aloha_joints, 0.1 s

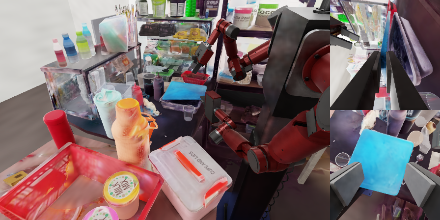R joints 141 -89 58 108 24 -121 -153, 431 -318 227, 45 14 -88, 30 -95 0, 60. L joints -94 -115 154 -46 148 18 -56, 350 -180 110, 53 -84 -9, -8 6 -100, 7. Camera 307 770 675, 22 -79 -57, -96 -26 -1
[-1.648, -2.000, 2.690, -0.804, 2.586, 0.314, -0.980, 0.09, 2.452, -1.549, 1.021, 1.879, 0.415, -2.112, -2.668, 0.78]

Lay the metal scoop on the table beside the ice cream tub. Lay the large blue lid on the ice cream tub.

[-1.660, -2.015, 2.673, -0.780, 2.575, 0.290, -0.977, 0.00, 2.452, -1.549, 1.021, 1.879, 0.415, -2.112, -2.668, 0.78]
